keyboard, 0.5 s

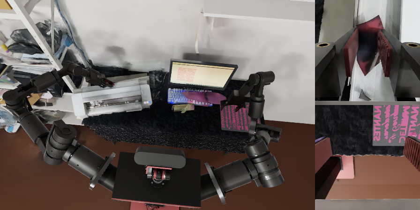R 489 1138 565, -1 100 2, 100 1 -9, 86. L -325 1171 783, 45 86 24, 24 15 -96, 23. Camera 1352, 1 89 46, 100 -2 0

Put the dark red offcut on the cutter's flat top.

L> w1 z10
